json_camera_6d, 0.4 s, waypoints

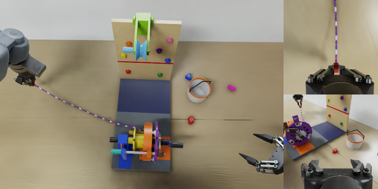R 333 157 743, -60 -24 77, 68 -66 33, 82. L -451 -45 973, -22 33 92, -43 81 -40, 13. Camera 913, 0 -45 -90
{"right": {"position": [0.333, 0.157, 0.743], "rotation": [-0.428, -0.715, -0.554, 0.678, -0.659, 0.327], "gripper": 0.082}, "left": {"position": [-0.451, -0.045, 0.973], "rotation": [0.873, 0.485, 0.040, -0.432, 0.810, -0.396], "gripper": 0.013}}

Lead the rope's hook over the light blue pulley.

{"right": {"position": [0.333, 0.157, 0.743], "rotation": [-0.427, -0.714, -0.554, 0.677, -0.659, 0.327], "gripper": 0.082}, "left": {"position": [-0.443, -0.045, 0.959], "rotation": [0.873, 0.486, 0.044, -0.431, 0.810, -0.398], "gripper": 0.000}}
